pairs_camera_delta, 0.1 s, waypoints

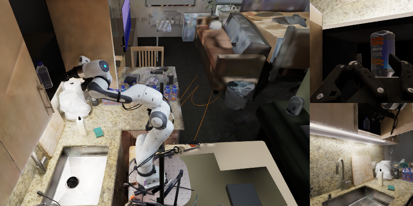R -574 -171 1390, -86 10 49, -35 58 -73, 54. Camera 1626, 0 -78 -63

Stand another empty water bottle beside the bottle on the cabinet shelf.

position x=+17 y=+61 z=+33 rotation rx=+0.0 ry=+4.8 rz=+4.8 grip=-1
